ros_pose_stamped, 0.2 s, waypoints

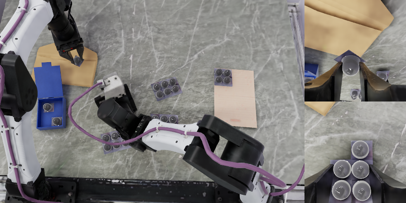R 290 113 30, 75 40 -52, 48 -88 1, 50. L 422 243 79, 3 -1 -100, 38 -93 2, 23. Camera 15 -10 833, 33 0 -94, 3 -100 1
right_pose: {position: {x: 0.2904, y: 0.1135, z: 0.0300}, orientation: {x: -0.844, y: -0.218, z: -0.476, w: 0.116}}
right_gripper: {position: 0.0501}
left_pose: {position: {x: 0.4218, y: 0.2429, z: 0.0785}, orientation: {x: 0.981, y: 0.193, z: 0.013, w: 0.010}}
left_gripper: {position: 0.0231}

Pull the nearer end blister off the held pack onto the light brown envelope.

right_pose: {position: {x: 0.2916, y: 0.1150, z: 0.0330}, orientation: {x: -0.843, y: -0.214, z: -0.478, w: 0.120}}
right_gripper: {position: 0.0447}
left_pose: {position: {x: 0.4359, y: 0.2786, z: 0.0761}, orientation: {x: 0.997, y: 0.079, z: 0.027, w: -0.001}}
left_gripper: {position: 0.0164}
